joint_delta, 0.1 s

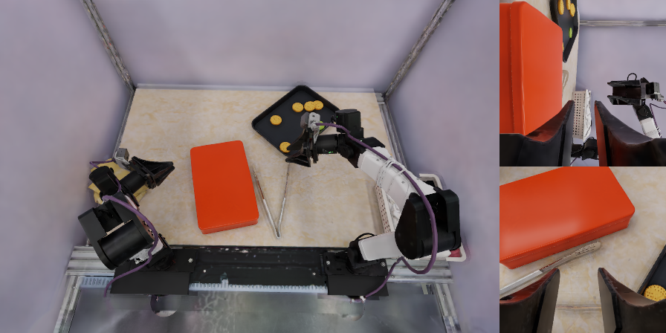R joints 15 82 57 -17 -61 -37, 299 -86 206, 12 94 -31, 99 -14 -5, 39. L joints 39 76 16 37 75 -65, 271 303 154, 79 -60 -12, 6 -11 99, 20. Camera -149 42 932, 48 0 -88, 2 -100 1

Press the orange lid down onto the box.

R494484494499477485501
